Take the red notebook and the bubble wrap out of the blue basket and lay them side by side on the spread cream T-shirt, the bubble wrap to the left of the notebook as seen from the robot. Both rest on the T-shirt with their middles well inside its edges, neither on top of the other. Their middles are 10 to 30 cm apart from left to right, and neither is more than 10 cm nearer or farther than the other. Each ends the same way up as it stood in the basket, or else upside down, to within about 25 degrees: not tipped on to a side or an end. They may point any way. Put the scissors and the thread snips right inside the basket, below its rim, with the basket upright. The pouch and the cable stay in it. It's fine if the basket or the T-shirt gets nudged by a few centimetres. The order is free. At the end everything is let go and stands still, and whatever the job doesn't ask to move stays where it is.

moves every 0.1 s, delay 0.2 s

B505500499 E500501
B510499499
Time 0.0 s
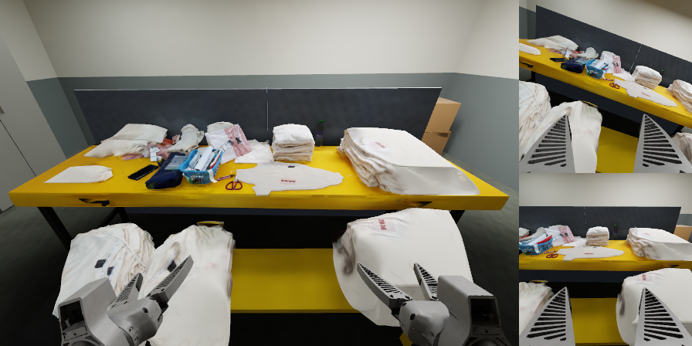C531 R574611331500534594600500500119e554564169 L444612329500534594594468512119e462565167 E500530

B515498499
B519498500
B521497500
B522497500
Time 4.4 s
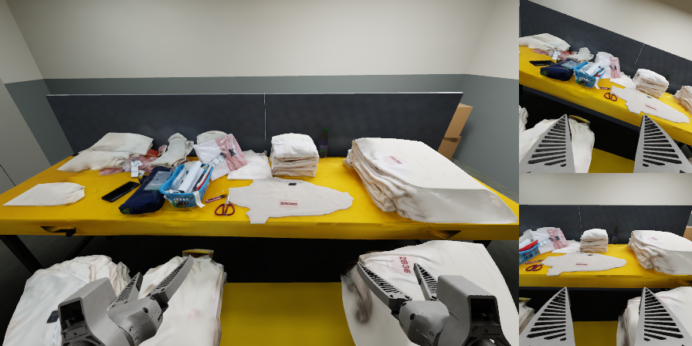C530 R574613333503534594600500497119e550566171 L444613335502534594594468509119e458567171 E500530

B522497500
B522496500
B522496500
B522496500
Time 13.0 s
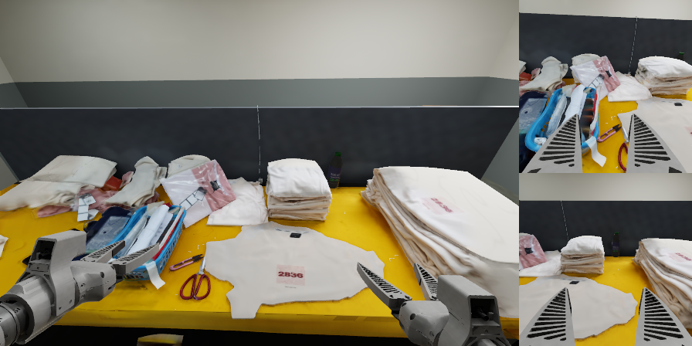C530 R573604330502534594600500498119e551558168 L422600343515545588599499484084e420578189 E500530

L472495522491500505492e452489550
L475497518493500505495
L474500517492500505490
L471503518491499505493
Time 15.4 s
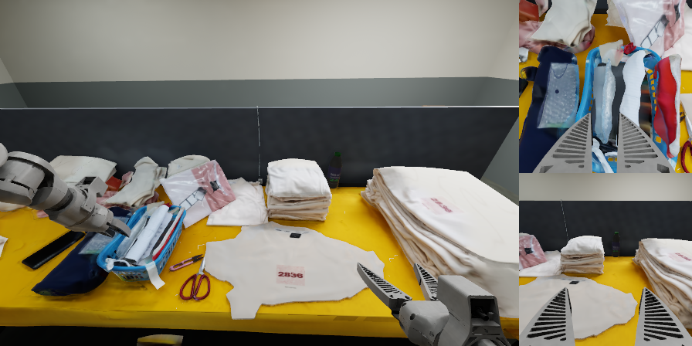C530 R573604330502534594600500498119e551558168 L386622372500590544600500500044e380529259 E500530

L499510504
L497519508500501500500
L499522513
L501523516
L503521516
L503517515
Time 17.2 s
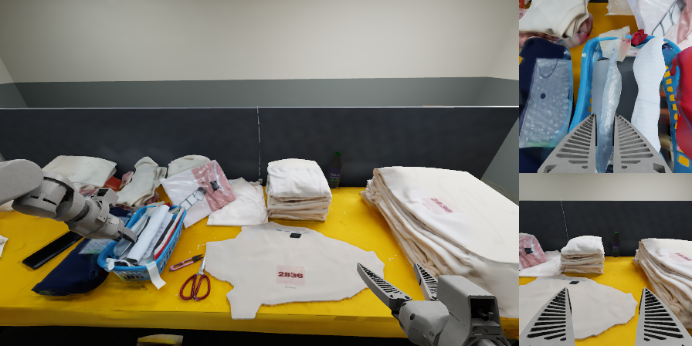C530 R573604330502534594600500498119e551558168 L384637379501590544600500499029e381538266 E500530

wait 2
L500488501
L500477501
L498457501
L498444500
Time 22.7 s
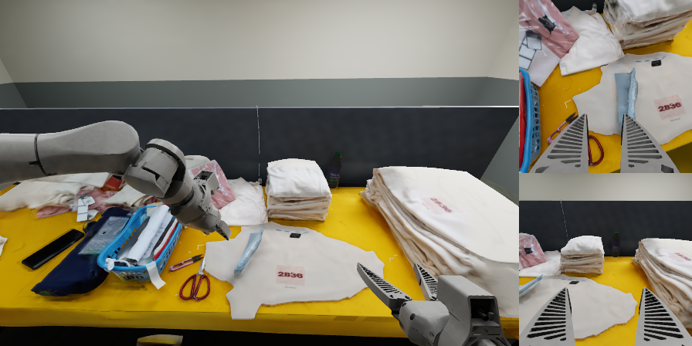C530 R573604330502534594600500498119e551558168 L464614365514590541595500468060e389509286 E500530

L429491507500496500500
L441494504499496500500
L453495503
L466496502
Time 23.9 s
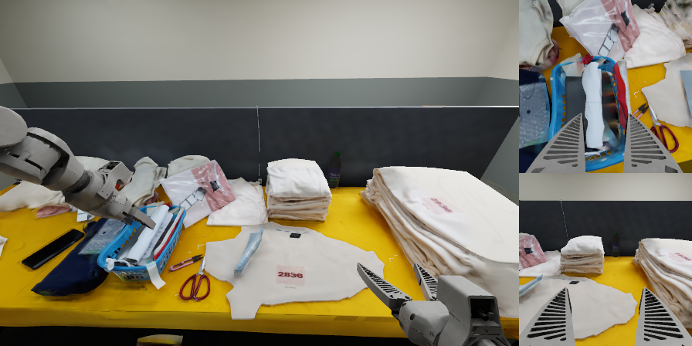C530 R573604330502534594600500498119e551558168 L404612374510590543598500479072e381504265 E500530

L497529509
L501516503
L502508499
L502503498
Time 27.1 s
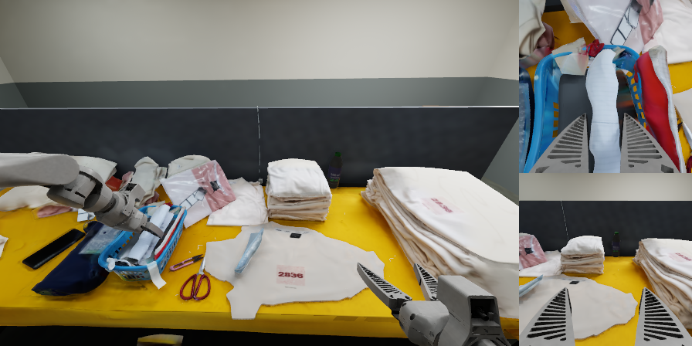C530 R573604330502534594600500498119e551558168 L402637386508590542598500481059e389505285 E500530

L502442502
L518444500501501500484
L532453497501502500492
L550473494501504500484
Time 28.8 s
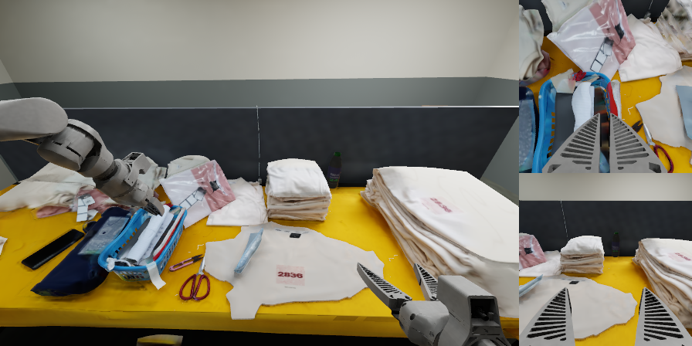C530 R573604330502534594600500498119e551558168 L414612384511590543598499478024e387498277 E500530

L471532495500500501528
L480531501501500501512
L490531507
L496531511
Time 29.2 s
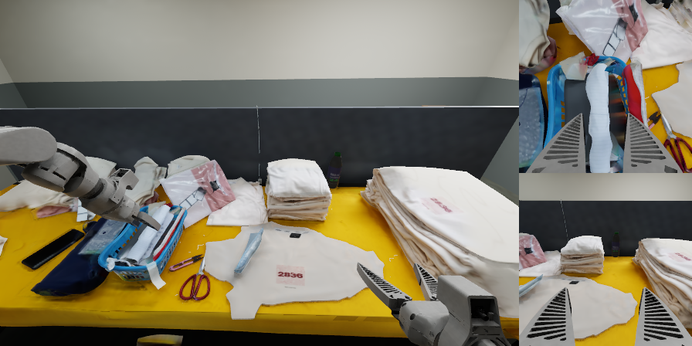C530 R573604330502534594600500498119e551558168 L403624382510590542597499478072e385503276 E500530

L499528512e513502526
L501525510e513502524
L502510509500500500492
L501504503500500500492
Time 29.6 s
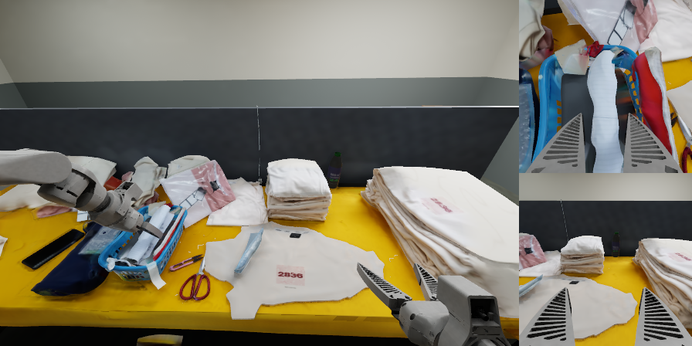C530 R573604330502534594600500498119e551558168 L401635385509590543597500478072e388505282 E500530

L500501500500500500484
L500500501500500500484
L500500501500500500484
L500500501500500500492
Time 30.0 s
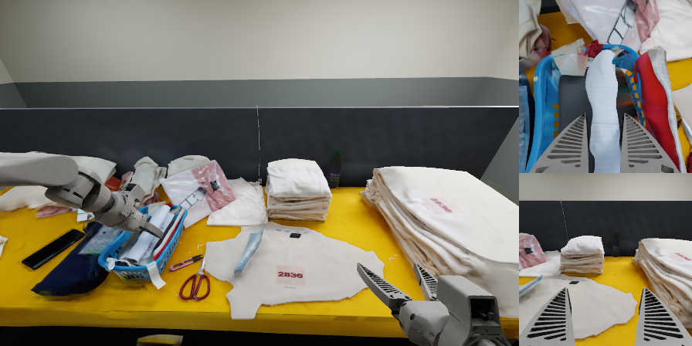C530 R573604330502534594600500498119e551558168 L402637386509590542597501478059e389506286 E500530

L500500500500500500492
L500500500500500500492
hold
hold
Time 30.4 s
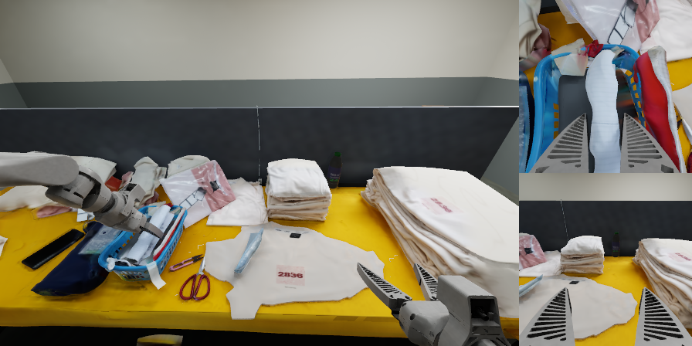C530 R573604330502534594600500498119e551558168 L402637386509590542597501477059e389505285 E500530

hold
L500489500
L501477500
L502456501
L503441502
L519442502
L534450499502502500490
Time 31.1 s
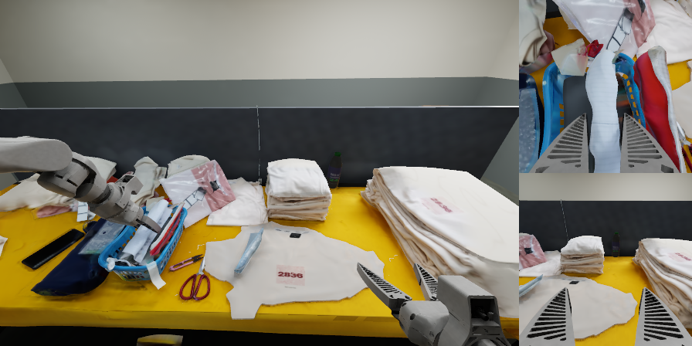C530 R573604330502534594600500498119e551558168 L402627385509591541597500477059e389502282 E500530

L551471495501504500490
L561487494501504500490
L567497493501505501490
L567500493501505501490
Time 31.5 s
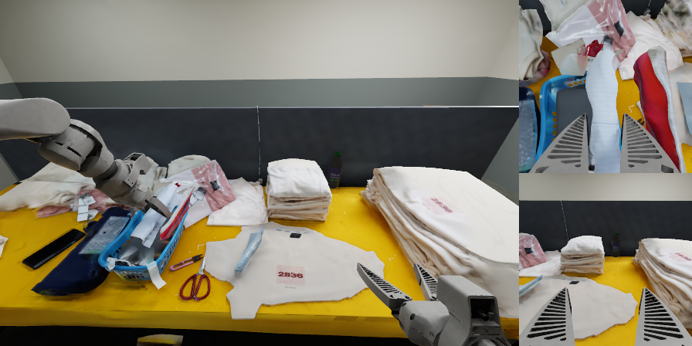C530 R573604330502534594600500498119e551558168 L418611384511590542597500476059e389495279 E500530

L568501492500504501490e513499521
L568502492500504501490e516501524
L566509487499504501490
L567507487499505501490
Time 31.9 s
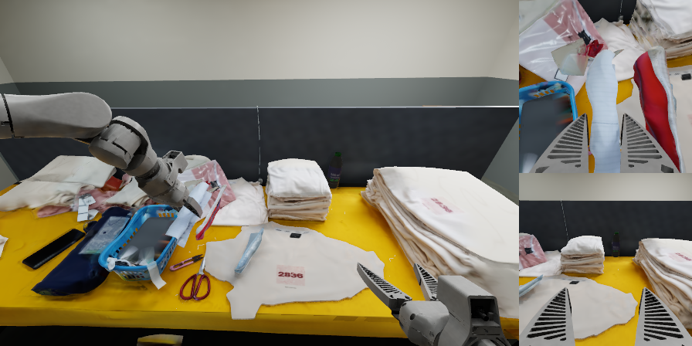C530 R573604330502534594600500498119e551558168 L446609382513590543596500471059e394493286 E500530

L568502492500505500490
L568503491500504500490e531501530
L568504490500504501490e534504530
L568507487500505501490
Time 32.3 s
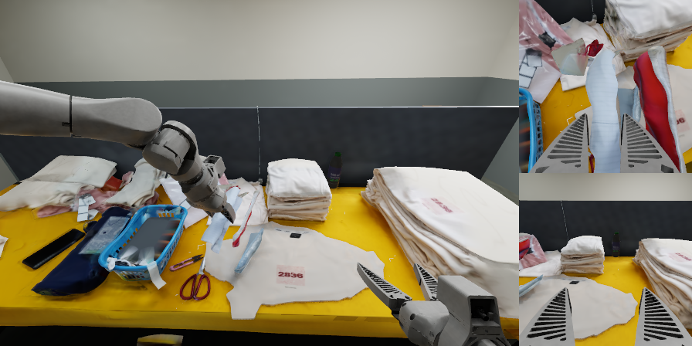C530 R573604330502534594600500498119e551558168 L473611378515590541594500466058e405491298 E500530

L567508488500505501490
L567508491500504500490
L566515491500504500490
L565521491500505501490
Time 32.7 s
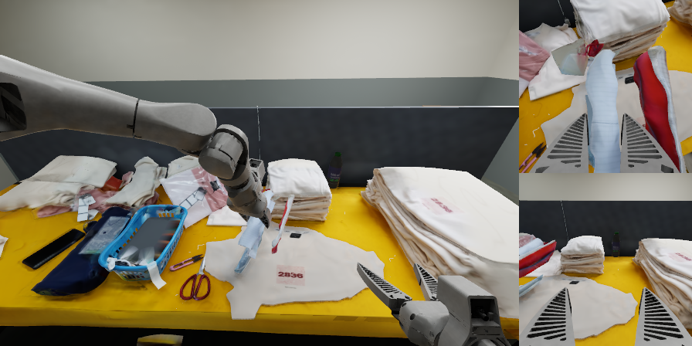C530 R573604330502534594600500498119e551558168 L501612374517590540592500461058e421493309 E500530

L549536492500503501490e550517517
L535548494e542524514
L518553497
L508553500
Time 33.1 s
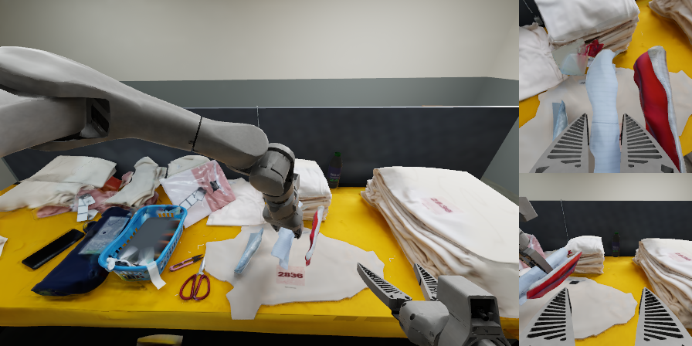C530 R573604329502534594600500498119e551558168 L523624371518590539590500457058e440499317 E500530

L501541500
L501527501
L501516503
L501513503
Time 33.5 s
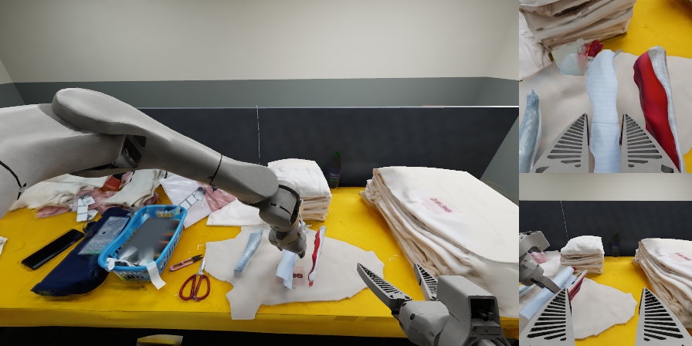C530 R573604329502534594600500498119e551558168 L526642370518591538590500457058e447510321 E500530

L502506504502501500525e506500500
L501501504502501500525e505496499
L500498503501501500517
L501497502
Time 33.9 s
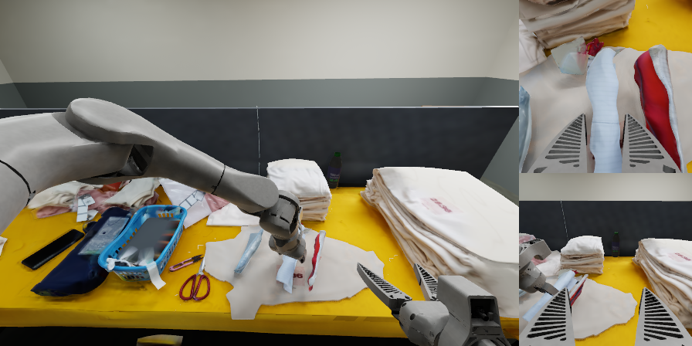C530 R573604330502534594600500498119e551558168 L526647371518590539590500457072e449513321 E500530

hold
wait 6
L499489498
L498479496
L495460492
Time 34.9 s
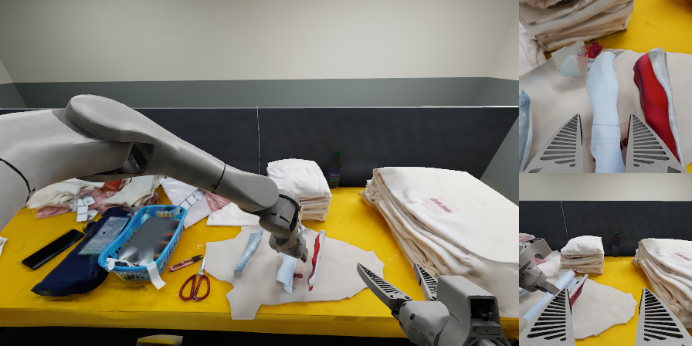C530 R573604330502534594600500498119e551558168 L526646371519590539590500456082e449511321 E500530

L493446489
L480446487499499500500
L467453485498498501500
L450473484496497502492e464468480
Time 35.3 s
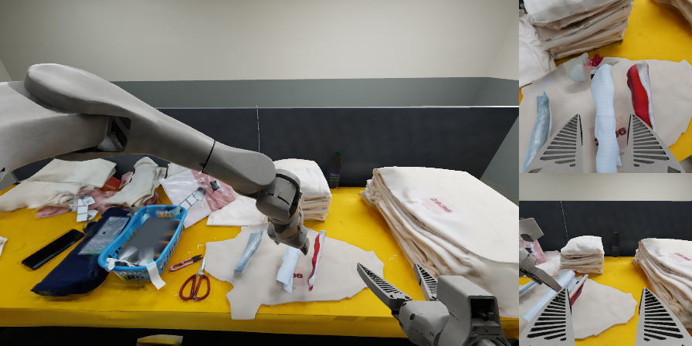C530 R573604330502534594600500498119e551558168 L524630367519590539590500456082e442501318 E500530

L440490484495496502492e462477480
L437499484494495502486
L438502484493495502491
L438505483493495502489
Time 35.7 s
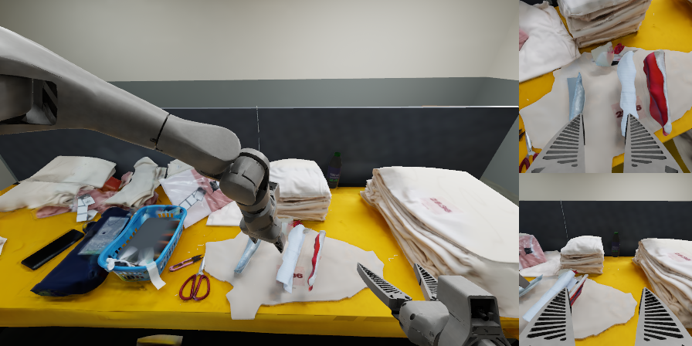C530 R573604330502534594600500498119e551558168 L502623360514593533592501460070e428490311 E500530

L438505484494496501494
L438506486494496502489
L438508487494495502493
L440516490494493502488
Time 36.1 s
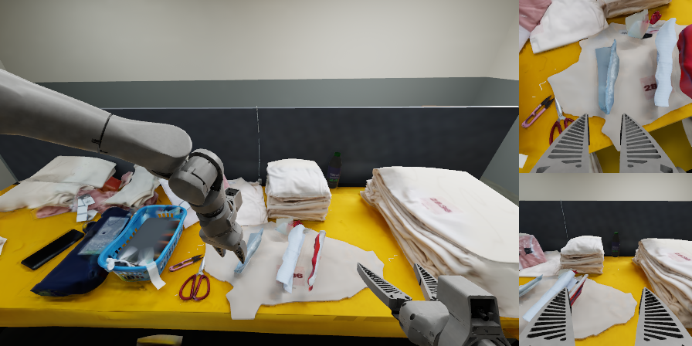C530 R573604330502534594600500498119e551558168 L476626351508597523594500466054e412489302 E500530

L442524492494491502492
L457536497497486501500
L470545501500480500500
L484539503500484501500
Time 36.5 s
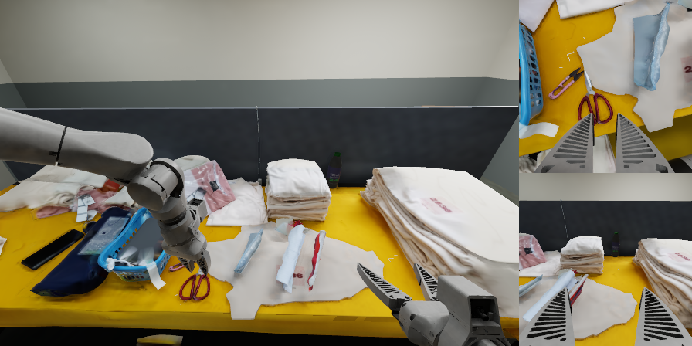C530 R573604330502534594600500498119e551558168 L453635347504599515597500477038e402494296 E500530

L493529502500490501500
L499515500500495500500
L500505498
hold
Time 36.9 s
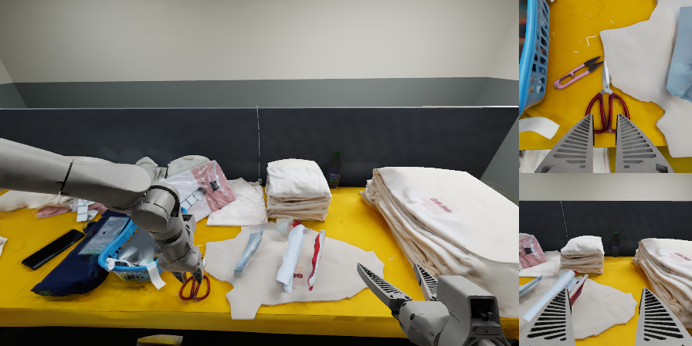C530 R573604330502534594600500498119e551558168 L446648348500599516600501495038e401502299 E500530

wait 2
L500508499
L500516499
L500519500
L499518502
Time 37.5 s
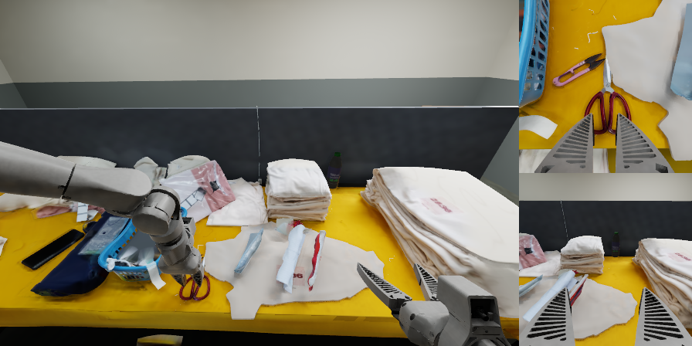C530 R573604330502534594600500498119e551558168 L446650347500599515600500497038e401503300 E500530

L499510503501501500494
L500503502501501500494
L500500503501501500488
L499500503501501500488
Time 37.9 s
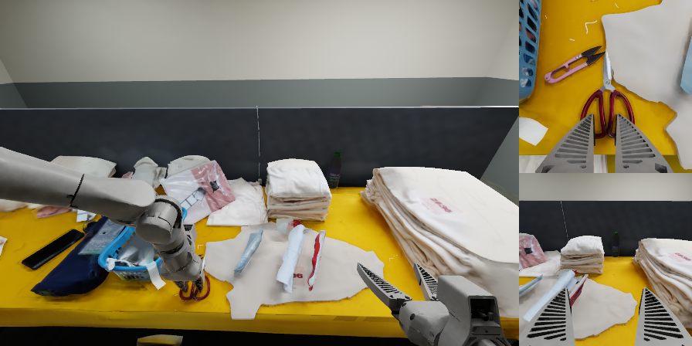C530 R573604330502534594600500498119e551558168 L446656347500599515600500498034e402506302 E500530

L499500502501501501488
L499500502501501501489
L500500501500500500489
L500500501500500500494
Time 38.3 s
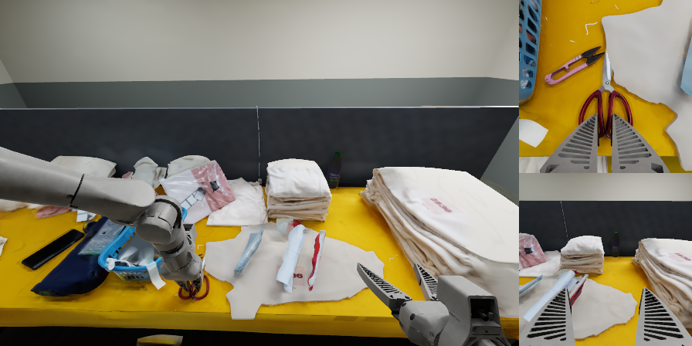C530 R573604330502534594600500498119e551558168 L446656347500599515600500498021e402506302 E500530

L500500500500500500494
L500500500500500500494
L500500500500500500504
hold
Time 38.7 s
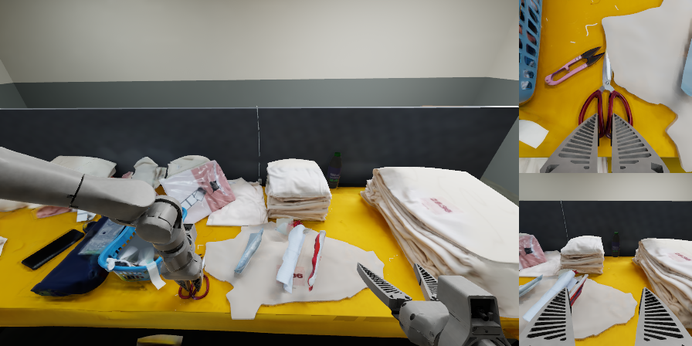C530 R573604330502534594600500498119e551558168 L446656347500599515600500498021e402506301 E500530

hold
L500499490
L500498481
L499490480
L499481484
L500461494
L501446499
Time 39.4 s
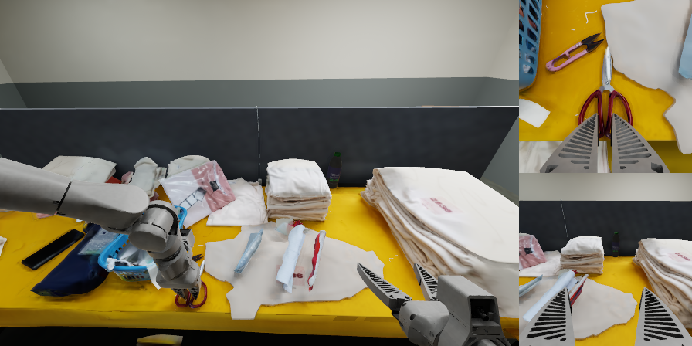C530 R573604330502534594600500498119e551558168 L446654340500599515600500497021e399505297 E500530

L495438506e491466472
L488437511e494465471
L471448526
L455462534
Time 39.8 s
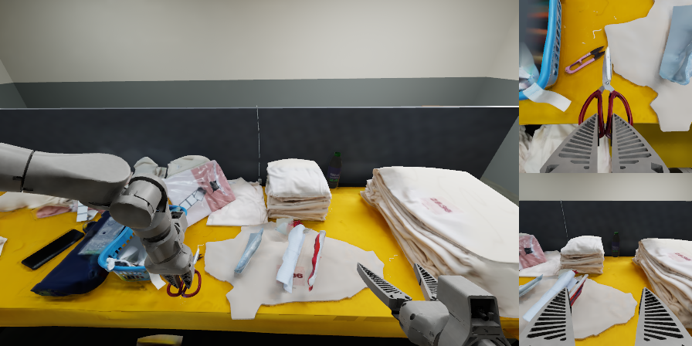C530 R573604330502534594600500498119e551558168 L444634339500599514600501497021e394496288 E500530

L447480534
L444490536e502498501
L443496535e505501509
L442499534500498500500
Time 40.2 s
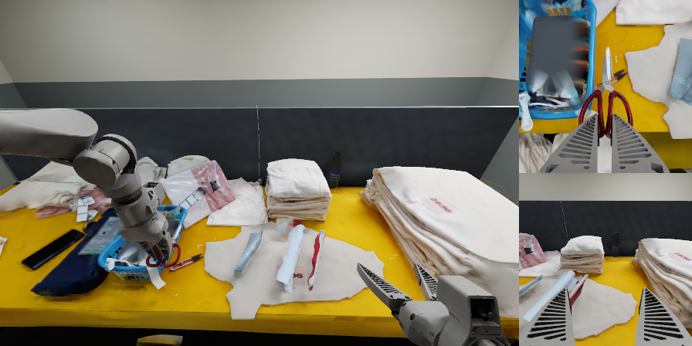C530 R573604330502534594600500498119e551558168 L426622352500599515600500497021e393491282 E500530

L443503530
L446505529
L454514524
L460523520
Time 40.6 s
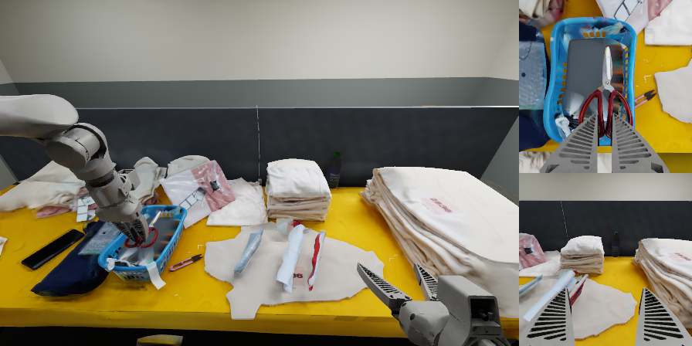C530 R573604330502534594600500498119e551558168 L403621368500599517600500498021e396492288 E500530

L476535510
L491543503
L498536500
L499526499
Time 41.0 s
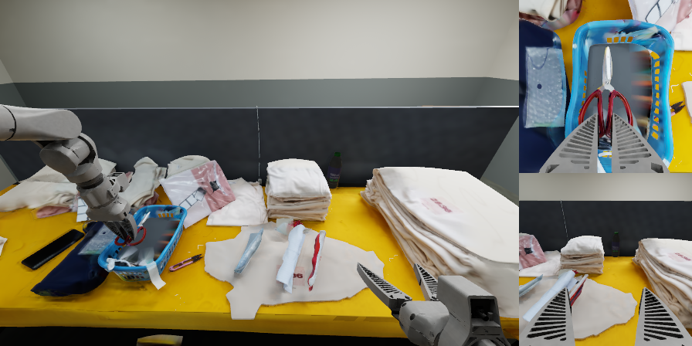C530 R573604330502534594600500498119e551558168 L390631375500599516600500499021e401498297 E500530

L499518500
L499515501
L500508501500500500518
L500502501500500500518
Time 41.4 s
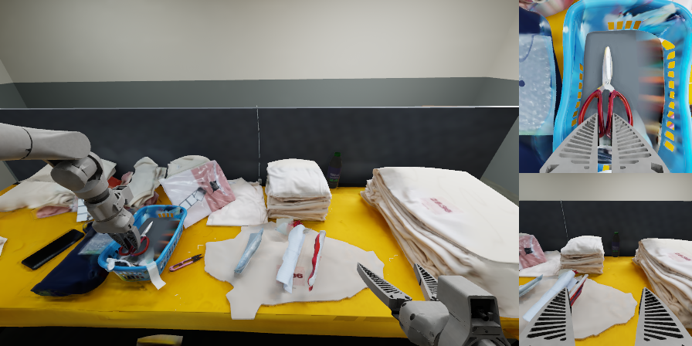C530 R573604330502534594600500498119e551558168 L389641375500599515600500499021e402504301 E500530

L500499502500500500512
Le497503498
Le496503497
L497503495
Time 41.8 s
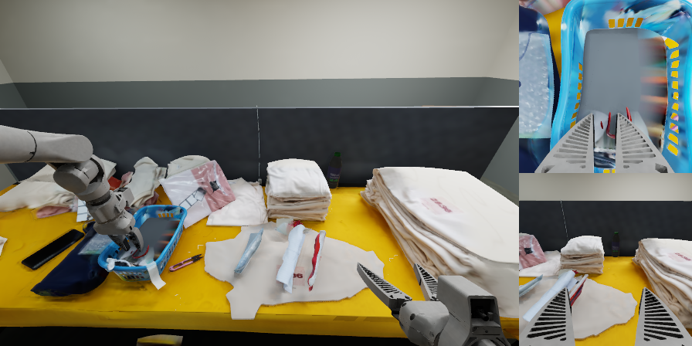C530 R573604330502534594600500498119e551558168 L390642376500599516600500499037e402505301 E500530

L498500499
L501498502
L501498502
hold
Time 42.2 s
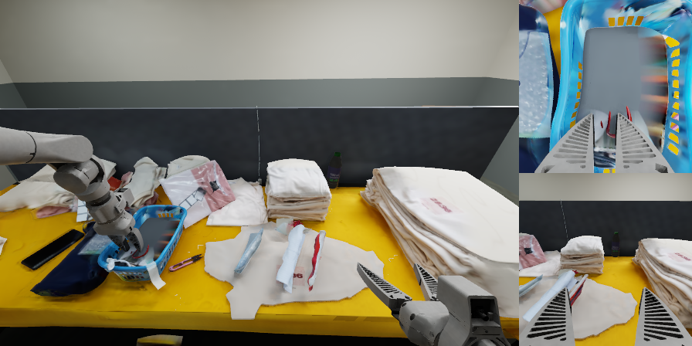C530 R573604330502534594600500498119e551558168 L389642375500599515600500499037e402506301 E500530

hold
hold
hold
L500489499500502500500
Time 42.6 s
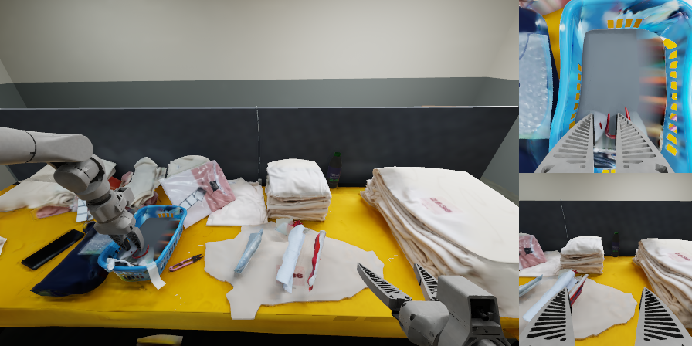C530 R573604330502534594600500498119e551558168 L389642375500599515600500499037e401505301 E500530

L500477498500505500500
L506460498501510500500
L510447498501513500500
L518453500501513499500
L522464501501513499500
